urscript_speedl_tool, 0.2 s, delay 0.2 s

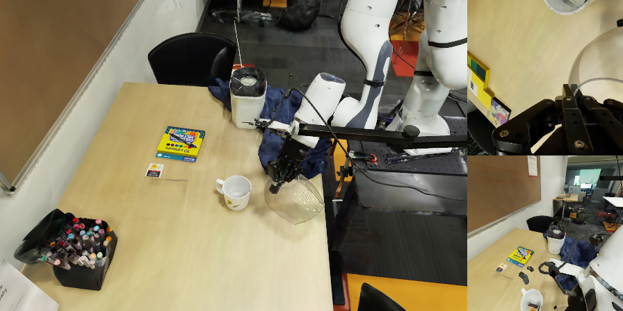R 117 789 593, -40 82 -42, 76 55 34, 5. Camera 975, 0 74 68, 100 0 0

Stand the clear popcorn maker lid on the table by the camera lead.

speedl(in_tool([-0.064, 0.016, 0.120, -0.02, -0.08, -0.17]), a=5)
rq_move(254)
